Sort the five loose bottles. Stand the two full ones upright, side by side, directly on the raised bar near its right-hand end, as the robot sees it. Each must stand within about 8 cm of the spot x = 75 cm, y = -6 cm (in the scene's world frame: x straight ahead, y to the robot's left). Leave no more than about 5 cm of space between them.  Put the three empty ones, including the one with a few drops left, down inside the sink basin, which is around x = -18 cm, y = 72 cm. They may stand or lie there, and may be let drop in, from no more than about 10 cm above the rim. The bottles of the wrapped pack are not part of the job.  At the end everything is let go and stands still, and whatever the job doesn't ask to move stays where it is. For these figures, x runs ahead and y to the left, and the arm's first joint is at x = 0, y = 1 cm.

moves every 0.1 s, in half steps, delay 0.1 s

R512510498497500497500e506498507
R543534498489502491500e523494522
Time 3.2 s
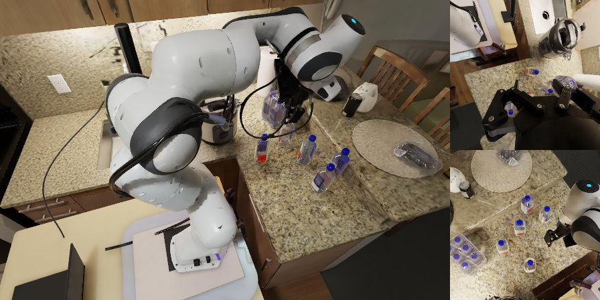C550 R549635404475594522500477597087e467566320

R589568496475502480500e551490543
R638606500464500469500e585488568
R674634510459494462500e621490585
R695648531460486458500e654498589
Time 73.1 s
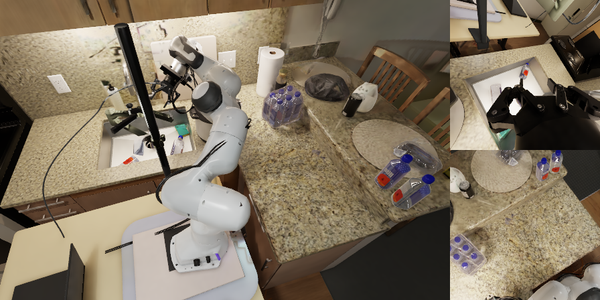C550 R414683477444565448417452529066e494627402

done
